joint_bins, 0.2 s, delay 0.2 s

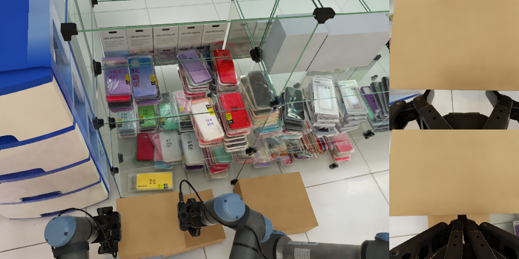R joints -30 -54 -138 -55 92 -30, 275 -108 226, 18 35 -92, 98 -4 17, 1. L joints -83 -53 -136 -75 67 99, 284 127 215, 14 -37 -92, -98 4 -17, 88. Camera 16 5 1319, 49 -18 -86, -20 -98 9

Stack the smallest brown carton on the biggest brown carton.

94 134 128 118 141 97 0 97 107 136 153 135 96 255
